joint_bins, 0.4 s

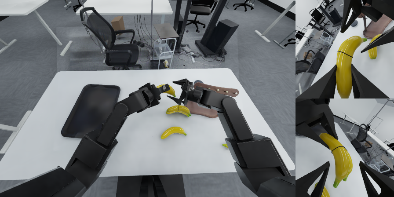R joints -5 24 9 -104 -4 51 12, 507 -106 224, 54 78 -32, 82 -39 42, 77. L joints 9 -7 -30 112 -8 -34 -53, 496 -26 223, 65 -50 -56, -76 -43 -49, 31. Torso joints 20. Base. Camera 217 23 626, 51 0 -86, -1 -100 0

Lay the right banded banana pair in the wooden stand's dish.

125 125 131 135 134 126 122 176 128 128 128 128 128 128 128 0 128 128 128 128
